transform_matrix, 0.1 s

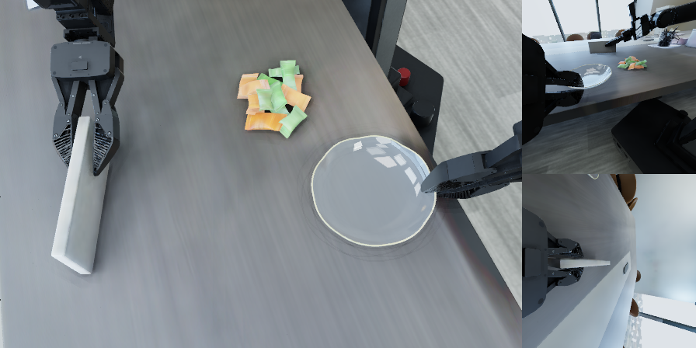R 443 61 50, 63 69 -35, 74 -67 1, 22. L 138 386 28, 54 -55 -64, -45 45 -77, 3. Camera 458 471 602, -28 -39 -88, -74 67 -7
right matrix: 0.228 0.741 0.632 0.443 0.259 -0.672 0.694 0.061 0.939 0.005 -0.345 0.050; gripper: 0.022
left matrix: -0.708 -0.453 0.542 0.138 -0.707 0.450 -0.546 0.386 0.003 -0.769 -0.639 0.028; gripper: 0.003

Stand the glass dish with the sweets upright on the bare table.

right matrix: 0.223 0.750 0.623 0.430 0.255 -0.661 0.706 0.065 0.941 0.002 -0.338 0.059; gripper: 0.000
left matrix: -0.707 -0.440 0.554 0.103 -0.707 0.454 -0.542 0.383 -0.013 -0.775 -0.632 0.047; gripper: 0.000
